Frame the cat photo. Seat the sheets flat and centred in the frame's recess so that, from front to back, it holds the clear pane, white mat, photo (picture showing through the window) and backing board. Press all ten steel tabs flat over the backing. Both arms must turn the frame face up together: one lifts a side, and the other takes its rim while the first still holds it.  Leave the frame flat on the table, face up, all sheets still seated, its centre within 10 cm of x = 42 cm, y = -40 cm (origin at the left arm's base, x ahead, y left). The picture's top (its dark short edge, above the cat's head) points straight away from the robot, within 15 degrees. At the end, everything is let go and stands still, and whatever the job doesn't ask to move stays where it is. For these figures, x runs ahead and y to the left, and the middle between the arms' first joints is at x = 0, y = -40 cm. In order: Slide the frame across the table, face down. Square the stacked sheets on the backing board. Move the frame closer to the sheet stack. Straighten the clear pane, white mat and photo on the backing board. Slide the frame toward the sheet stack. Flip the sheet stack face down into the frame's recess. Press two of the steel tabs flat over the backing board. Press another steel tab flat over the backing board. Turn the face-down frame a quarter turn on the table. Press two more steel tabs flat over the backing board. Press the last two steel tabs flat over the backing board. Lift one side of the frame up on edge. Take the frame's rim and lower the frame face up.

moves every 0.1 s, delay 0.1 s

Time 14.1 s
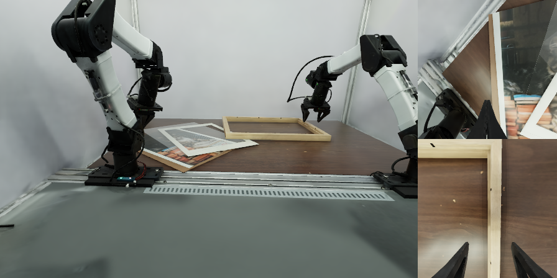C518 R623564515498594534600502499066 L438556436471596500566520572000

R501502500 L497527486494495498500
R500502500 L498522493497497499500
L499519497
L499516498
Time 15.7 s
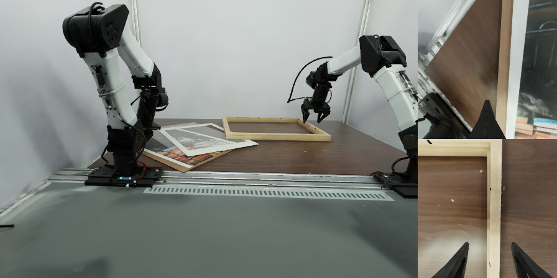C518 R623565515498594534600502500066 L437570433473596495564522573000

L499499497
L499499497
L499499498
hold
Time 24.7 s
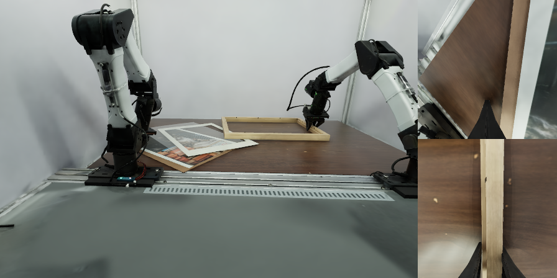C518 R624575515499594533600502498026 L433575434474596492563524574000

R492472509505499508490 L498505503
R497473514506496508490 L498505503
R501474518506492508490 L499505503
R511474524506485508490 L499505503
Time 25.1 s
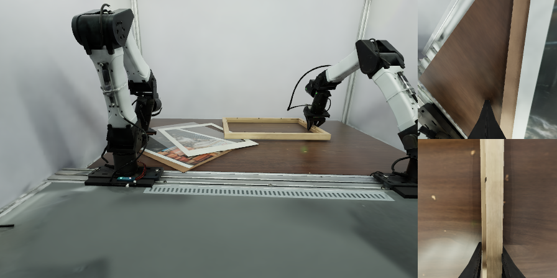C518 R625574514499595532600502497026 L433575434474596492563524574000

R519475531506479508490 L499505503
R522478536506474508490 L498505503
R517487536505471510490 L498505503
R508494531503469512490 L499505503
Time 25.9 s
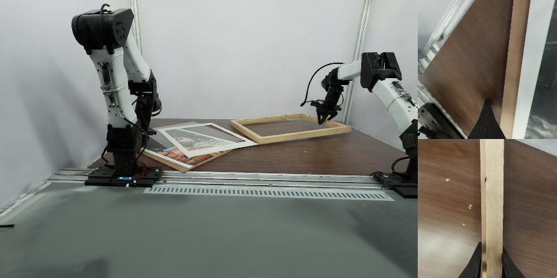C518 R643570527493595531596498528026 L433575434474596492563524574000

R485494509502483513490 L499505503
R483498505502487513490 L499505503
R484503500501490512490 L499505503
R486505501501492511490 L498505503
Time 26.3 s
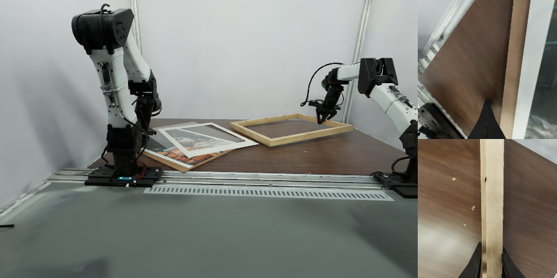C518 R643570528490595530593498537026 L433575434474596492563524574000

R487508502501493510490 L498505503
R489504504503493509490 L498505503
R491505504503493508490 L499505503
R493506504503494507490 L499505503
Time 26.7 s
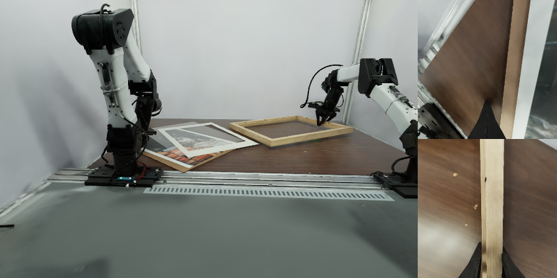C518 R642574527487595528593502538026 L433575434474596492563524574000

R495503504503494504490 L499505503
R497503502502494503490 L499505503
R497501500501495502490 L498505503
R498500500501495502490 L498505503
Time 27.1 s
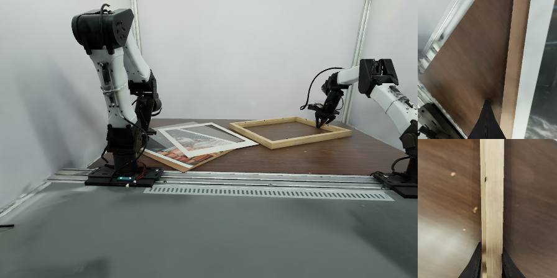C518 R641575528486594529592502539026 L433575434474596492563524574000

R498500500501495502490 L498505503
R498500499501495502490 L499505503
R498500500500495502490 L499505503
R498500500500495502490 L499505503
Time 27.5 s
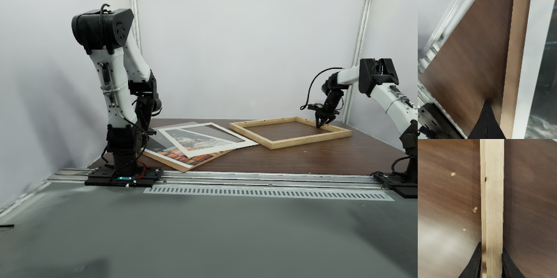C518 R641575528486594530592502539026 L433575434474596492563524574000

R498500500500495502490 L498505503
R498500500501495502490 L498505503
R497500501501496502490 L499505503
R497500501500497502490 L499505503
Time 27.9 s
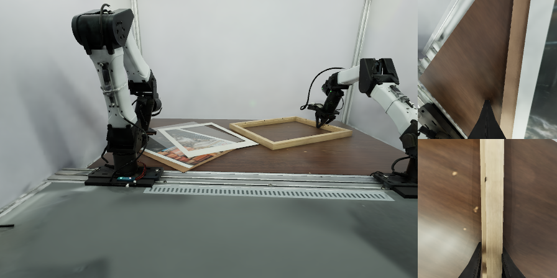C518 R641575528485594530591502541026 L433575434474596492563524574000

R497500500 L499505503
R498500501 L498505503
R498501501 L498505503
R498501501 L499505503
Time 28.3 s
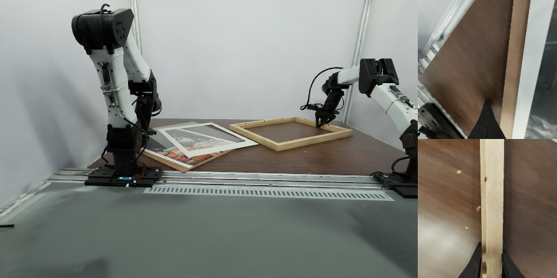C518 R641575528484594529590502544026 L433575434474596492563524574000

R498500501 L499505503
R498500501 L499505503
R498500501 L501503504
R498500501 L503501506501500501500
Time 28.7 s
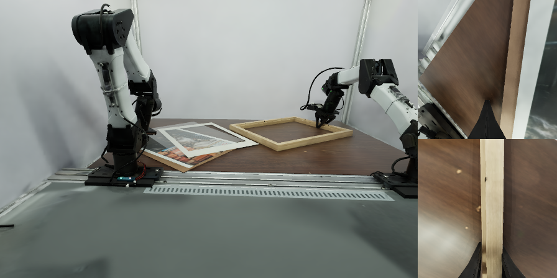C518 R641575528484594529590502544026 L433575434474596492563524574000

R498500501 L505501508
R498500501 L507501511
L511501515
L515501520502498498500
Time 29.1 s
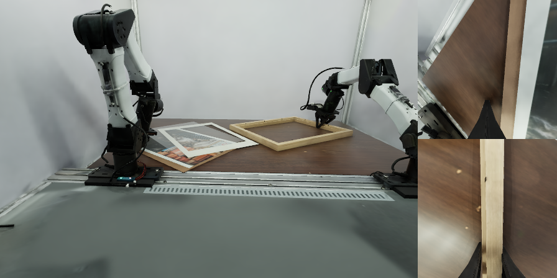C518 R641575528484594529590502544026 L433575434470595490564528571000

L517501523504498497500
L520501526506498496500
L524501532508498494500
L528501536509498493500
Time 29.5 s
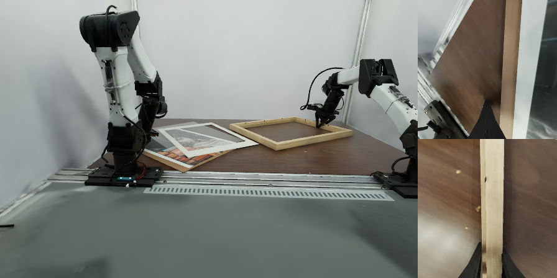C518 R641575528484594529590502543026 L434575436466593486564534569000

L531501540509498493500
L534501541509499492500
L534501540508499492500
L535501541509499491500
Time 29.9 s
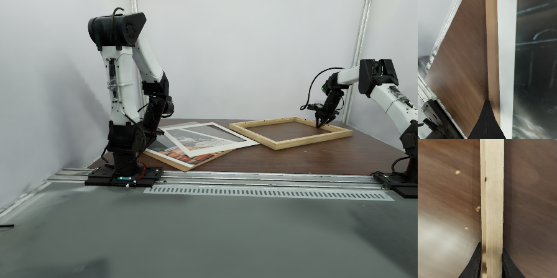C518 R641575528484594529591502542026 L438575442464592487566535567000

L536501541509499491500
L537501541509499491500
L538501540509499491500
L537501539508499491500
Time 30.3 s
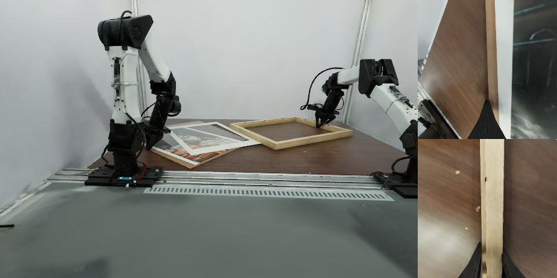C518 R641575528484594529591503542026 L443575448464593488567535565000

L538501539508504491500
L538502539507508491500
L533502533507507491500
L532502531507509491500
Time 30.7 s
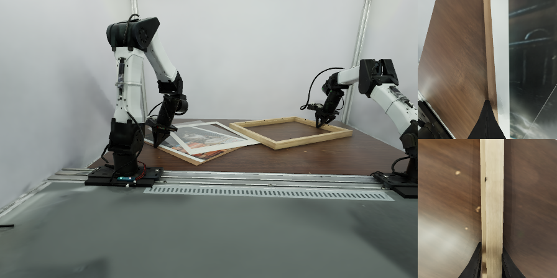C518 R641575528484594529591503542026 L448575454464593491571534562000

L531502530506509490500
L531502531506510490500
L530502529506508490500
L528502526506507490500
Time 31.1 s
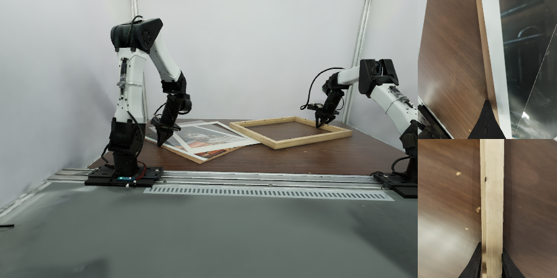C518 R641575528483594529591503542026 L450575458464593493575533557000

L527502525506507491500
L528502525506507491500
L527502524506505491500
L527502524506505491500
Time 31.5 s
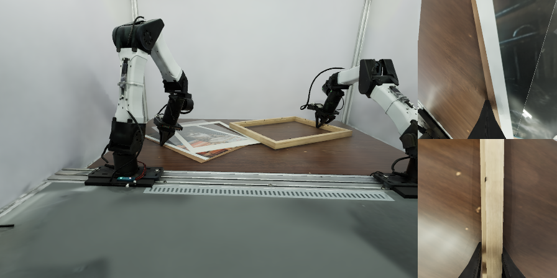C518 R641575528483594529591503542026 L452575460464593495578533553000

L527502524505506491500
L526502523505505491500
L525502521505504491500
L523502519505502491500
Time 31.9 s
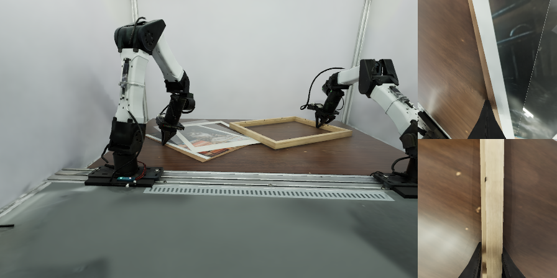C518 R641575528483594529591503542026 L453575461464593496580533550000

L523502517505502491500
L523502518505502491500
L521502516505501492500
L516503511504501493500
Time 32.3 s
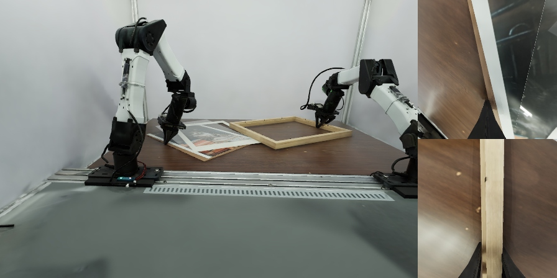C518 R641575528483594529590503543026 L456575464468595499582529550000

L509503506502500496500
L504502502
L503502501
L503502501
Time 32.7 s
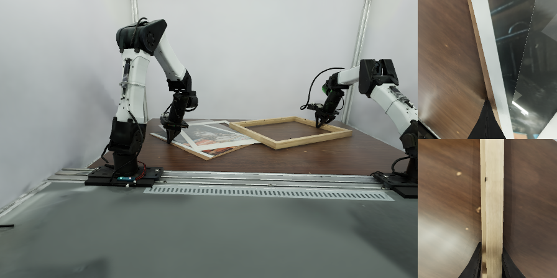C518 R641575528483594529590503543026 L458575466470595501583526550000

L503503501
L503502501
L503502501
L503502501
L503503501
L503502501
L503503501
L503503501
R500497501501500500490 L499502499501494498500
R498493501 L495501498501489498500
R497490502502500501490 L492500497501484498500
R496486502503500501490 L489500496501480498500
R495481503503500502490 L486496495501483499500
R494475503503500503490 L483493494500486500500
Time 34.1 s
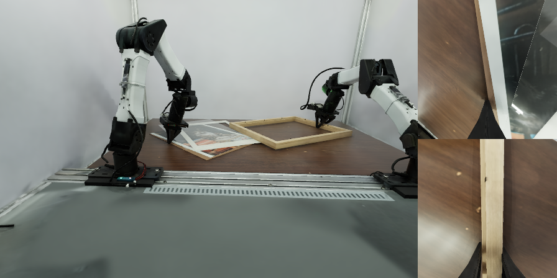C518 R641575528483594529590503543026 L458575466472596499578523557000

R494475503503500503490 L474490504500490502500
R494476503503500503490 L465487512500492503500
R501481500502501503490 L459488521500494504500
R507484497501503503490 L457490522498497506500
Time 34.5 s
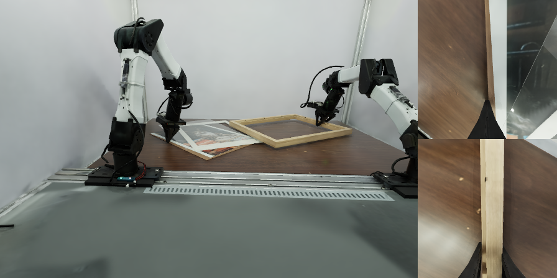C518 R641573529483594530590503543026 L454573472478597501574516565000

R517484495502505503490 L465497511495499507500
R525485492502506503490 L471501499493500508500
R533483490502508503490 L478501490493500508500
R536476492504509502490 L480502488494500508500
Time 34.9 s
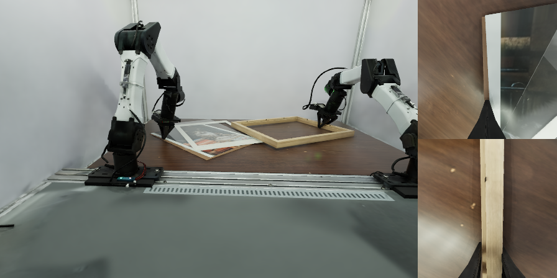C518 R645575527482594529592505540026 L450574478478598502575515565000

R528476494504507501490 L480501487494499507500
R521476495504506501490 L480503487494499507500
R516476496504505500490 L481505486493498507500
R511478498503504500490 L481505486494498507500
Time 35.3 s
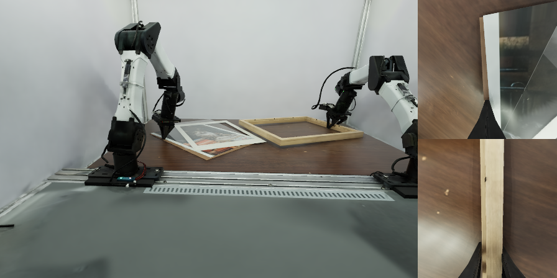C518 R654575525484594530594505534026 L450574478478598502576516564000

R505479499503503500490 L480505486494497507500
R506484499503503499490 L480505486494497507500
R505488498503502498490 L480505486494497507500
R505490498502502498490 L480505486494497507500
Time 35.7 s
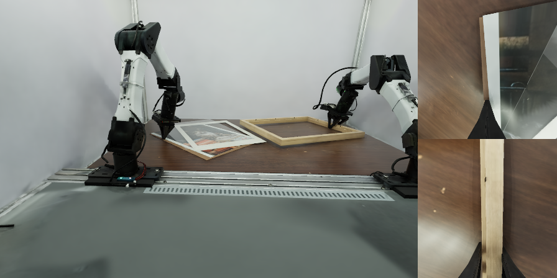C518 R655575525484594531594505534026 L450574478478598502576516564000

R506493498502502497490 L480505486494497507500
R507496497501502496490 L481505486494497507500
R507498497501502495490 L481505486494497507500
R508501496500502494490 L481505486494497507500
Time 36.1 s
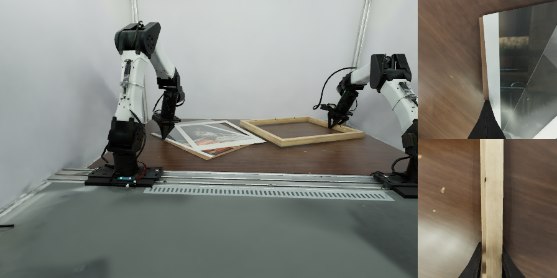C518 R655575525485594532594504533026 L450574478478598502576516564000

R508501496500502495490 L480505486494497507500
R507501496500502495490 L480505486494497507500
R507501496500502496490 L480505486494497507500
R507501496499502496490 L481505486494497507500
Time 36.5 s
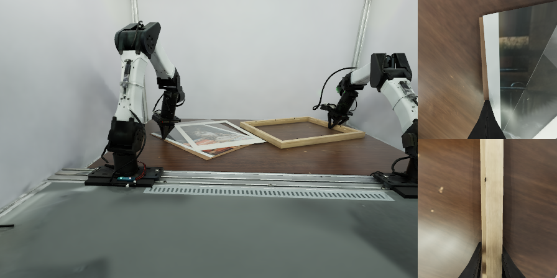C518 R655575525486594532594502533026 L450574478478598502576516564000

R507501496499502497490 L480505486494497507500
R507501496499502497490 L481505486494497507500
R507501496499501497490 L481505486494497507500
R507501496499501497490 L480505486494497507500
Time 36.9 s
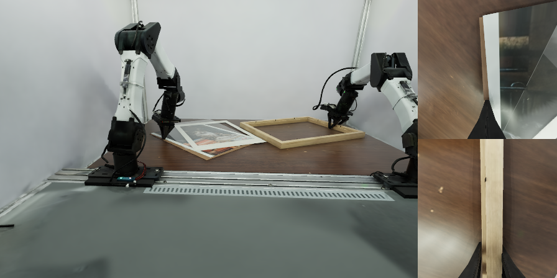C518 R655575525486593533594502533026 L450574478478598502576516564000

R506501496499501497490 L480505486494497507500
R506501496499501497490 L480505486494497507500
R505501497498501497490 L480505486494497507500
R505501498499501497490 L481505486494497507500
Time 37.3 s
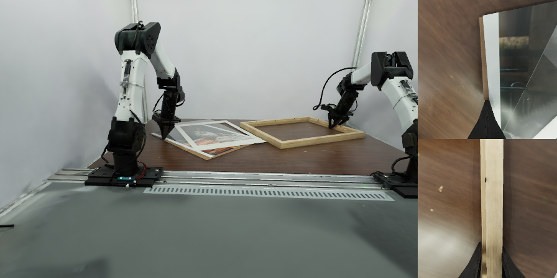C518 R656575524487593533594502533026 L450574478478598502576516564000

R504501498 L481505486494497507500
R504501498 L480505486494497507500
R504501498 L480505486494497507500
R504501498 L480505486494497507500
R504501499 L481505486494497507500
R503501499 L480505486494497507500
R503501499 L480505486494497507500
R503501499 L480505486494497507500
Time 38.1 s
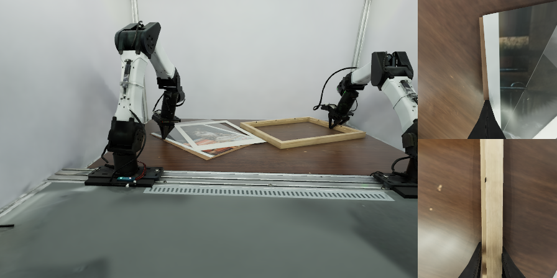C518 R656575524487594533595502533026 L450574478478598502576516564000

R503501500 L481505486494497507500
R503501500 L481505486494497507500
R503501500 L480505486494497507500
R503501500 L480505486494497507500
R503501500 L481505486494497507500
R503501500 L480505486494497507500
R503501500 L480505486494497507500
R500500500500500500490 L500500500500500500500
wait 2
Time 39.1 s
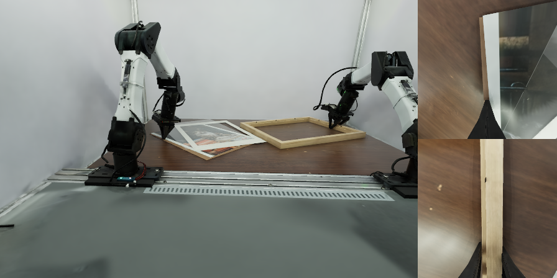C518 R656575524487594533595502532026 L450574479479598503576514564000

L495500498
L493500495498499503500
L493500493497499503500
L493500493497499503500
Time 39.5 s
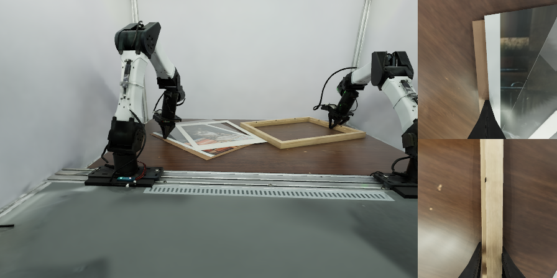C518 R656575524487594533595502532026 L451574480480598505576512564000

L493496493497499503500
L494492493497499502500
L491485491497499502500
L488479489498499502500
L484480486496499505500
L480481484495498506500
L479481485495497507500
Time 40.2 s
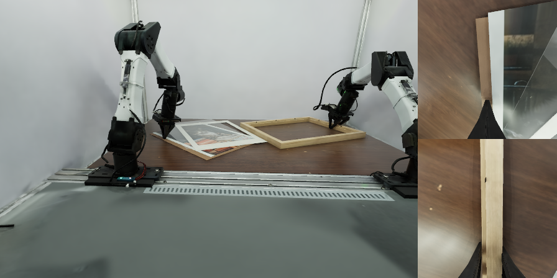C518 R656575524487594533595502532026 L450574478479598501576515563000

L478481487496497508500
L479482488497498509500
L479483488497498509500
L479484489497497509500
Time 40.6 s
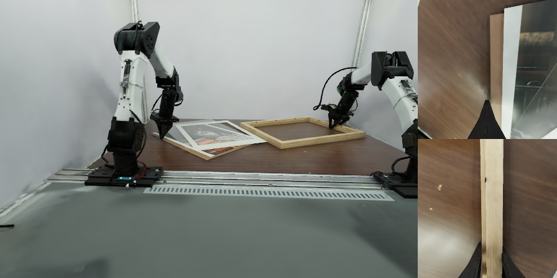C518 R656575524487594533595502532026 L448573476476597497575520563000

L481486490498497508500
L484489492499498507500
L486489493499498506500
L487489493499498505500
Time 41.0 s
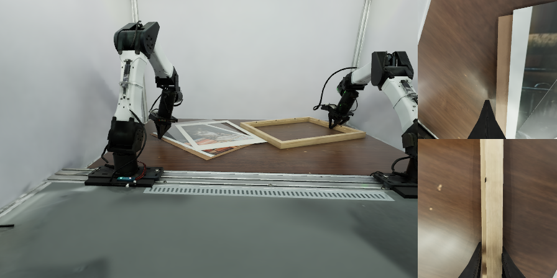C518 R656575524487594533595502532026 L446573475474597496574522563000

L487489493499498505500
L487489493499498505500
L487489493499498505500
L487489493499498505500
L489490494499498505500
L492490495500499503500
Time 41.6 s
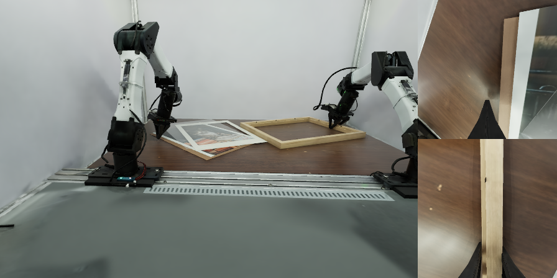C518 R656575524487594533595502532026 L444572474472596494573525564000

L496492498
L499494500
L500498500
hold
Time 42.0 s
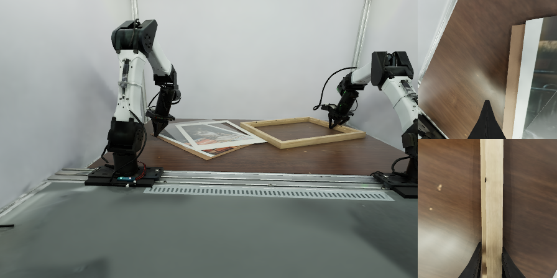C518 R656575524487594533595502532026 L443569473470595495572526564000

L501502500
L501502500
L501502500
L501502500
L501502500
L501502500
L501502500
L501502500
L503502502
L506502504502500498500
L507502505502501498500
L507502505502501498500
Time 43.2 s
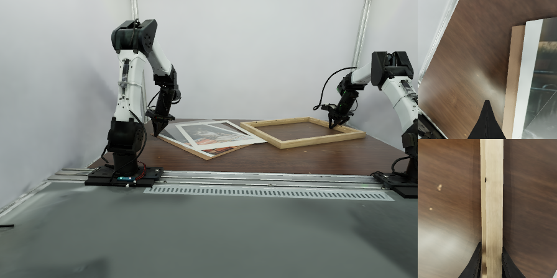C518 R656575524487594533595502532026 L443569474470595496572525565000

L506502503
L505502502
L505501501
L505501500
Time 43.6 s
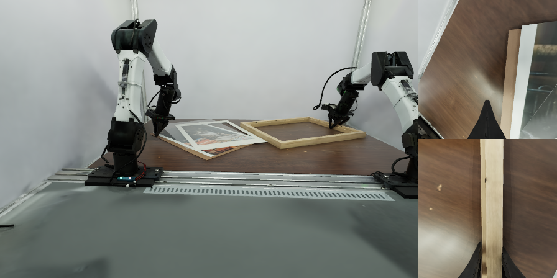C518 R656575524487594533595502532026 L443570474471596497572524565000

L505501500
L504501500
L504501500
L503501500
L503501500
L502501500
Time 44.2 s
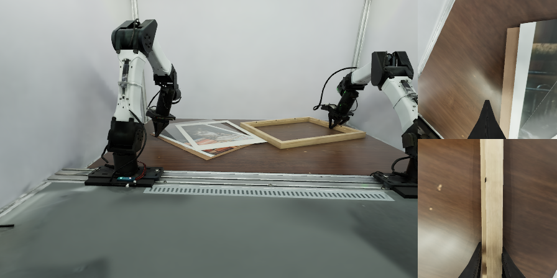C518 R656575524487594533595502532026 L444570475472596497572523565000

hold
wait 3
L499506500
R500501500499500499490 L500512500
L499515500
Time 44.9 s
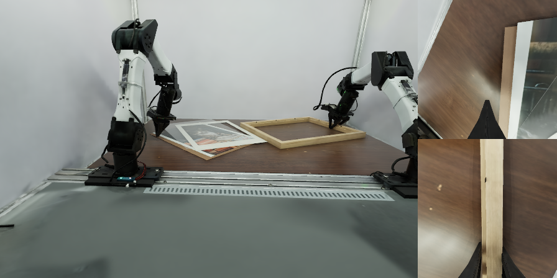C518 R656575524487594533595502532026 L445570475472596498573522565000

L499518497
L499517495
L500515495497500500500
L502511497
